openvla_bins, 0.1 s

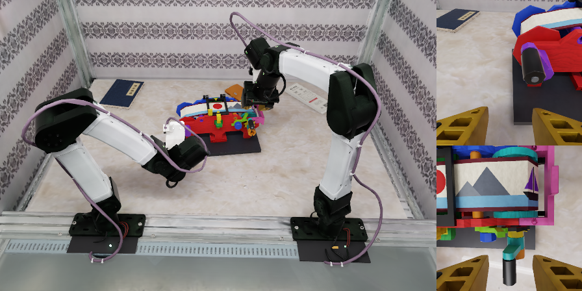R 111 -120 1075, -18 42 89, 98 5 17, 34. L -130 0 1059, -10 -37 92, 100 -5 8, 33. Camera 820, 0 -73 -69

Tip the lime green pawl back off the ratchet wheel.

128 128 129 128 127 128 94 128 128 128 128 128 128 92
